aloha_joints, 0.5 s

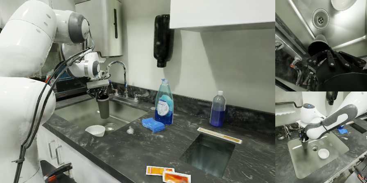R joints 25 41 8 -91 -7 145 -21, 636 405 27, 17 13 -98, -83 56 -7, 6. Camera -107 -454 405, 79 54 -28, 56 -83 -1
[0.440, 0.722, 0.145, -1.583, -0.127, 2.522, -0.358, 0.07]

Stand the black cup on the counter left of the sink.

[0.432, 0.689, 0.156, -1.603, -0.117, 2.491, -0.364, 0.00]
